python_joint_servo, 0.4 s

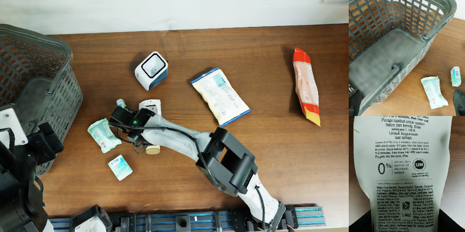R joints 55 128 97 -56 12 54, 280 94 45, 22 -6 -97, 2 -100 6, 49. L joints 28 49 80 -69 6 4, 199 339 375, 73 29 -62, 37 -93 0, 89. Camera 15 30 919, 36 -2 -93, -5 -100 0
right.servo_j([0.962, 2.228, 1.700, -0.976, 0.218, 0.935])
right.gripper.move(0.049)
left.servo_j([0.492, 0.854, 1.396, -1.208, 0.100, 0.076])
left.gripper.move(0.089)

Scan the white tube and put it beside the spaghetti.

right.servo_j([0.947, 2.023, 1.743, -0.981, 0.331, 0.833])
right.gripper.move(0.007)
left.gripper.move(0.090)
